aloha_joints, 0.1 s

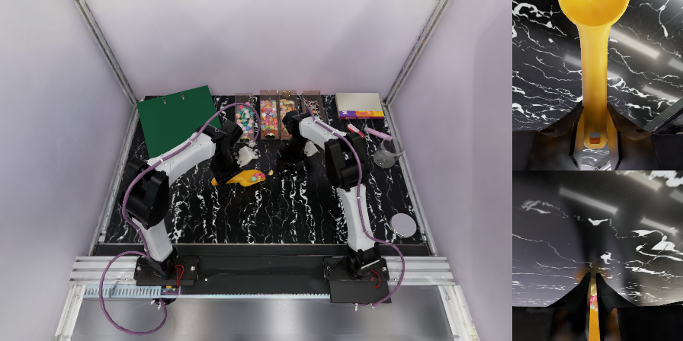R joints 22 136 106 -63 -12 85, 381 -76 15, -11 18 -98, -89 -45 2, 5. L joints -33 103 80 -60 5 31, 281 135 100, 6 -14 -99, -89 -45 1, 22. Camera -178 6 956, 50 1 -86, 1 -100 -1
[-0.570, 1.801, 1.402, -1.053, 0.090, 0.538, 0.25, 0.380, 2.366, 1.845, -1.097, -0.210, 1.487, 0.06]

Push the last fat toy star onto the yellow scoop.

[-0.570, 1.801, 1.402, -1.053, 0.089, 0.539, 0.00, 0.390, 2.375, 1.860, -1.107, -0.208, 1.492, 0.06]
